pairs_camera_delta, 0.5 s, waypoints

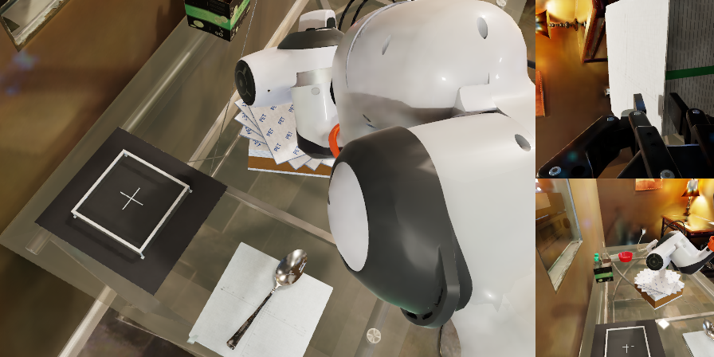R 234 -241 866, 78 -29 55, -32 58 75, 28. Camera 801, 6 -45 -89

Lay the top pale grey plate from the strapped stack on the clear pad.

position x=+0 y=-1 z=+6 rotation rx=-0.4 ry=-1.7 rz=-0.1 grip=-16
